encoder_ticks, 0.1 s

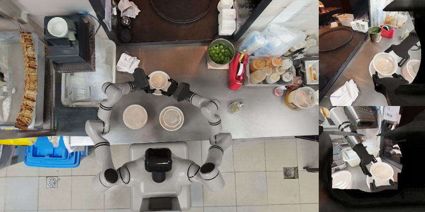R joints 36 108 -76 -97 -122 -83 151, 448 -53 147, 45 64 -62, 82 -57 0, 62. L joints -64 -100 79 67 120 93 -143, 459 23 151, 21 -55 -81, -94 -35 -1, 62. Camera 201 -3 1537, 10 -1 -100, -4 -100 1
2453,3276,1179,943,661,1103,3764,62,1321,915,2948,2811,3409,3109,421,62

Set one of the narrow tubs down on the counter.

2463,3270,1186,940,667,1095,3772,62,1313,921,2942,2810,3401,3119,418,62
